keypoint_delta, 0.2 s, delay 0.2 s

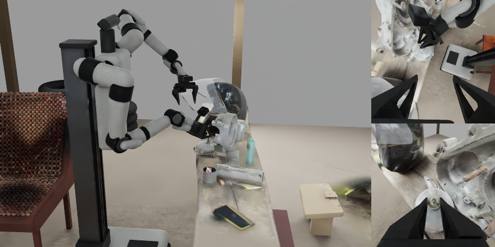R 104 765 1940, 65 54 54, 65 -1 -76, 27. L 6 640 2063, 14 82 -56, -97 1 -24, 77. Camera 851, 0 34 94, 100 0 0

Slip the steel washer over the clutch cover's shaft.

R501506498505498495495498507 L500500500496500499505500501
